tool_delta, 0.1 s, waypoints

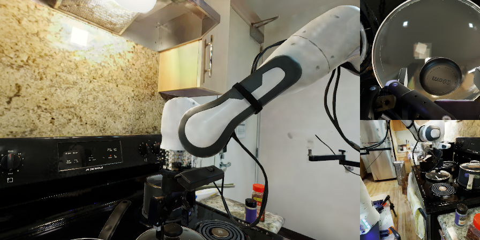R -5 287 479, 0 100 -1, -68 0 -74, 88. Camera 349, 0 -1 100, 100 -5 0

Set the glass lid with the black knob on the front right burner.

R498501503500499501500
